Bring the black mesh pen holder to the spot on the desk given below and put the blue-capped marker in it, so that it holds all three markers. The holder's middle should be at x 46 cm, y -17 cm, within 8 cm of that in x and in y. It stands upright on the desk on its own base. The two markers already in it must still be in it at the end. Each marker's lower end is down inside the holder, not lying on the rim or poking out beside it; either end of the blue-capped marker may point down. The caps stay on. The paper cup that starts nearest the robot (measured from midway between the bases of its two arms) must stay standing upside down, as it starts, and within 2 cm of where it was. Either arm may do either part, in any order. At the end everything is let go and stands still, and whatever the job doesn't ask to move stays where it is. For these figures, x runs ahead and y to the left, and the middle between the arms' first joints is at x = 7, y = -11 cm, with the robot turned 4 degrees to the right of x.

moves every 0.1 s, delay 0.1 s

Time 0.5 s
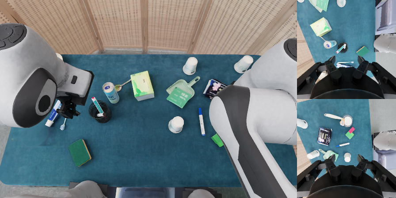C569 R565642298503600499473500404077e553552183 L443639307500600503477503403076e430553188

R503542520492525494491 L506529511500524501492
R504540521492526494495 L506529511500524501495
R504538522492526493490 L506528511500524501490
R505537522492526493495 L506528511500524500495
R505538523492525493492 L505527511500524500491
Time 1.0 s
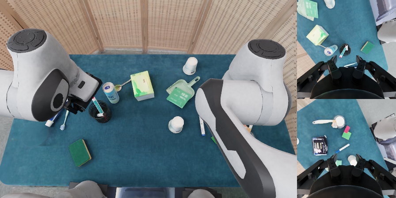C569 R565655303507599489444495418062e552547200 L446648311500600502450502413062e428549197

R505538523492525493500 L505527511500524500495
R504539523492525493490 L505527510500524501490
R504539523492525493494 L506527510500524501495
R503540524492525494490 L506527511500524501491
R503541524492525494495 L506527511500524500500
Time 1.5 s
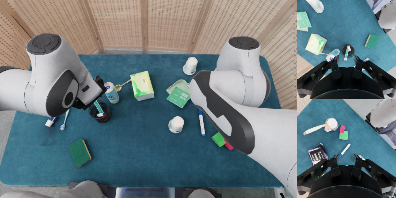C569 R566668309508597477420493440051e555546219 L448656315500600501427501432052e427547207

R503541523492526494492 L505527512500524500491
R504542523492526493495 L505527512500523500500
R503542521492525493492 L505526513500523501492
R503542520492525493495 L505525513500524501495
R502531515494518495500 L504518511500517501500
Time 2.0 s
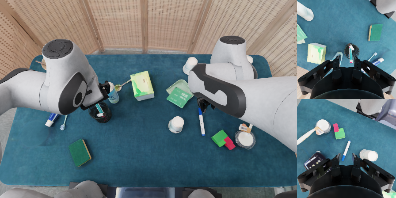C569 R567681315505594467405495469037e560550238 L450665319501600500411501455038e428546216

R503529513494516495495 L503516511500516501495
R504526511494515495495 L503514511501515501495
R505524509494515495500 L503514511501515500500
R504519507495511496500 L502511509501511500500
R504518505496508497500 L502510508501509500500
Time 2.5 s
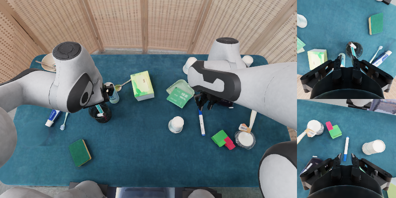C569 R567689318502592462401497488032e563554249 L451670321500600500404500471033e430546223

R503516503496506497500 L502508507501507500500
R502515502496505497500 L502506506500507500500
R502514502497505497500 L502506505500506500500
R502514503497504497500 L502506505501506500500
R502514503497504498500 L502506505501506500500
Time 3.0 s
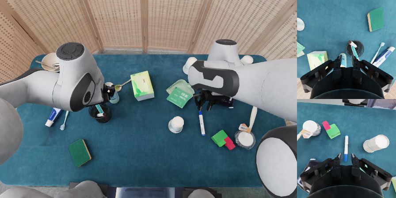C569 R567693318501591459400498494032e565556253 L452672322500600499403500477033e431546225

R502514503498504498500 L502505505501505500500
R502511503498503498500 L501504504500504500500
R501509503498502498500 L501503504
R500507503 L500502504
R500506502 L501502503
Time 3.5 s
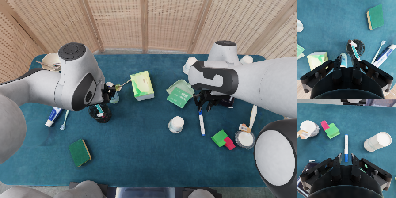C569 R567695318500591458400498497032e566558255 L452673323500600499402500481033e431546227

R500505502 L501502502
R500505501 L501502502
R501505501 L501501501
R501504501 L500501501
R502502500
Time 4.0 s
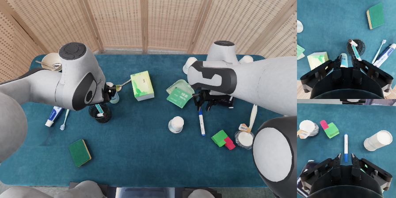C569 R567697319501591458400500498032e566559257 L452674323500600499402500482033e431546228

hold
R501498499
R500498499
R500498499
hold
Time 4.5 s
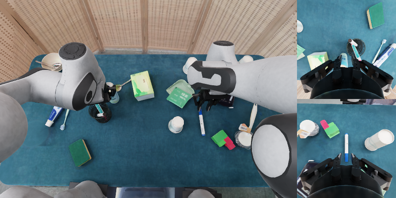C569 R568697319501590457400500498032e566559258 L452674324500600499402500482033e431546228

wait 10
R500509500 L501507492
R499520500 L502515484
R499532500 L503528481
R499542500 L503538481
R499542501 L503543485
R500537502 L502544490
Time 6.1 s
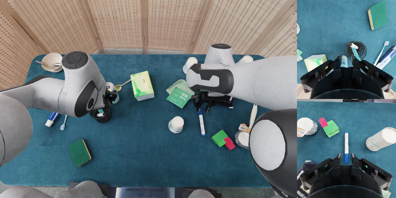C569 R567703318501590456400500497032e566561260 L452682319500600500401500483033e432546231

R500526503 L503535495
R500516505 L503527497
R500510506 L503516498
R500508507 L504508499
R500508507502501500468 L504503499500499499467
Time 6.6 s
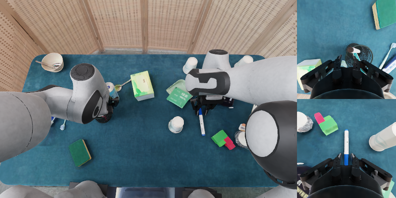C569 R567708317501590456400500497032e567564264 L452692318499600500401499483033e435547238

R500508507502501500468 L504500499500499498467
R500508505502500500470 L504500499500499498470
R500507503501500500479 L504500498500499499479
R499506502500500500485 L503500498500499499488
R500506502500500500485 L502500498
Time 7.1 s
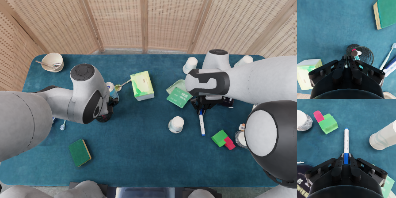C569 R567708318501590457400500498015e567564264 L452692319500600500402499482003e436547239

R500506502500500500485 L502500498
R500506502 L501500498
R500506502 L501500498
R500506502
R500506502
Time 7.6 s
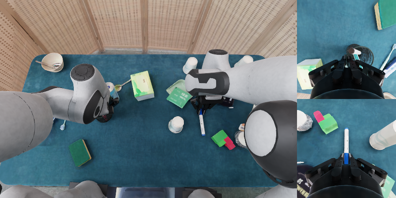C569 R567708319502590457400501498015e567563263 L453692318500600500402500482003e435547237

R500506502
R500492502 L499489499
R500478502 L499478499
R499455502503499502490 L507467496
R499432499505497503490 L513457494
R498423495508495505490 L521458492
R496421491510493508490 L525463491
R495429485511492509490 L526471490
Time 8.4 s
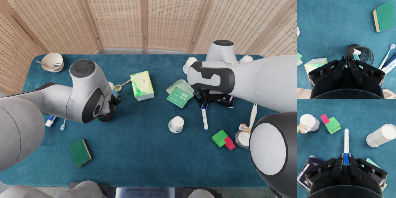C569 R568692324502594465400500495015e565558254 L459682317502600500401502483003e434546231

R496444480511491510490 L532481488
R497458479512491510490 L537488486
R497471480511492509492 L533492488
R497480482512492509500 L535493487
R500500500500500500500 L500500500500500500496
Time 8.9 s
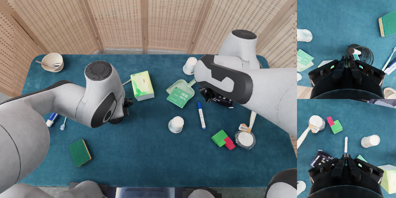C569 R568678324496598479401493486001e561550240 L472679312501600501401501484003e433546226

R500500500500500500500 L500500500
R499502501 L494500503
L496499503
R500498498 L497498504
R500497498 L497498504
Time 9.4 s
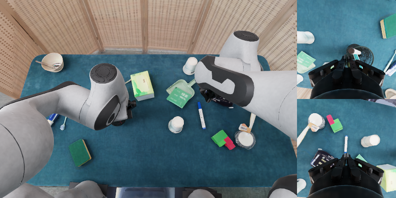C569 R568678324497598479401494486001e561550238 L473679311501600500401501484003e434546226

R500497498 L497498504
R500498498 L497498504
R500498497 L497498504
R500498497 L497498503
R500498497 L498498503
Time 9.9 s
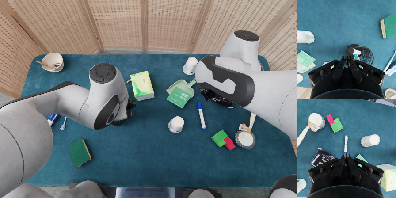C569 R568678324497598480401494486001e561550238 L473679311501600500401501484003e434546226

R500498497 L499498502
R500498497 L500498502
R500498498 L500499502
R500498498 L500499501
R500498499
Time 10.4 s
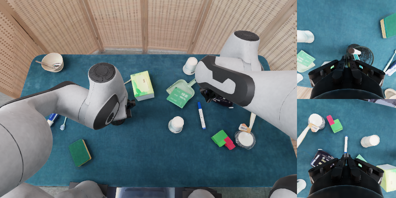C569 R568678324497598479401494486001e561549238 L472679312502600501401502484003e434546226

hold
hold
hold
hold
hold
R499508501496500499514 L513501502
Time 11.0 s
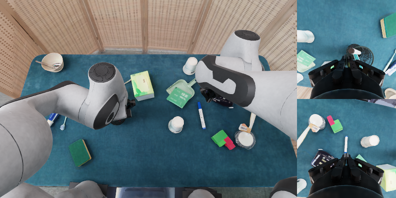C569 R568677324497598479401494486001e561550239 L472679312501600501401502484003e434546226

R499516502492501498509 L527502504
R498525506488502496525 L541503505
R498532512485502495516 L552507505
R498536516484503494515 L554510505498497501496
R497539518483504493507 L556512506497496501496
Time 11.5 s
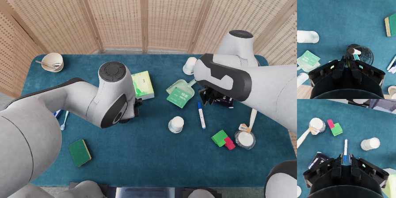C569 R568682322498594467401494486028e563553246 L483678313501600503401502486003e437546229

R498541518483504492500 L555513507497496501496
R499539517483504492500 L553512506497496501496
R500539516487503493500 L553514506497496501496
R502538515491503494500 L551515505497496501496
R503535513494503494500 L547516504497497501496
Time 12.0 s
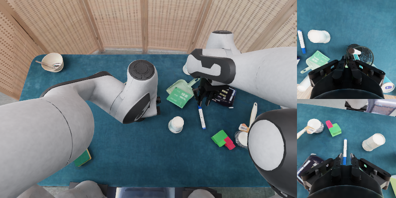C569 R566695325501587450401495490028e566563262 L503680316501600503401502485003e445548238

R504527510495502494500 L536515502497497502496
R503525509497502495500 L526519501497497502496
R503523508498501495500 L518522500497497502496
R503523507499501495500 L513523499497497502496
R503523507500501495500 L512523499498497501496
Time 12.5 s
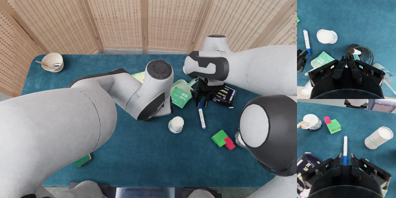C569 R567701325501585447401495490028e567568268 L510685317500600501401500484003e450551244

R502520508500501495500 L512519499499497501496
R502520509501501495500 L511517498
R502520510501501495500 L510515498
R502519509502501495500 L509514498
R502519509502501495500 L508514498
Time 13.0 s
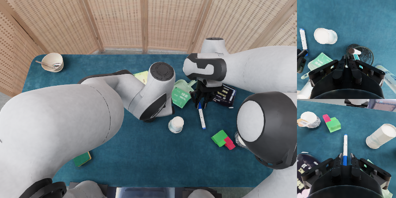C569 R567705325502584446401495490028e567570270 L511688317500600500401500484003e452552247

R503520509502501495500 L508515498
R503519508501501495500 L508514497
R503517508501501496500 L508512497
R502514508501501496500 L508510497
R502512509502501496500 L508508497
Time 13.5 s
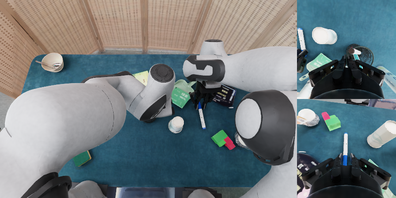C569 R567707325502584446401495490028e567571272 L511690317500600500401500484003e454553249

R502511509502501496500 L508508498
R502511509502501495500 L507507498
R502510507501501496500 L505505499
R501508504 L502503500
R500505502
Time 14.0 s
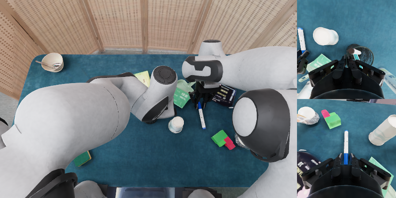C569 R567708326504585447400499491028e567572273 L513692317500600500402500482003e455553249

R501505502
R501505502 L498501499
R501505502 L498501499
R501504502 L498501499
R501504502 L498501499
R501504502 L498501499
R501505502 L498501499
R501505502 L498501499
R501504502 L498501499
R501504502 L498501499
R501505502 L498501499
R501504502 L498501499
R501504502 L498501499
R501504502 L498501499
R501504502 L498501499
R501504502 L499501499
R501504502
R501505502500500500472 L499501499499500500526
R501505502500500500472 L499501499499500500526
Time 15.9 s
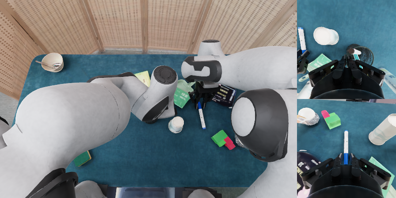C569 R567708326505585447400500491025e566572273 L513692317500600500402500482006e455554250

R500503502500500500475 L499501499500500500524
R502503501500500500484 L502498501500500500515
R503503501500501501485 L504495503501501499507
R503503501500501501485 L504494503
R502503501500501501485 L504494503
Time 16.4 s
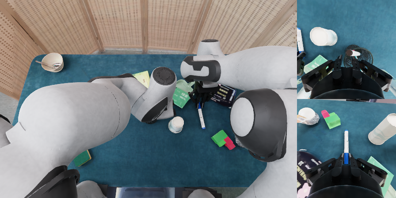C569 R567708327505585447400500491014e566572273 L512693316499600499402499482030e455554250

R502503500 L503494502
R501503500 L502495501
R501503500 L501496500
R501503500 L500497499
R501503500 L499498499
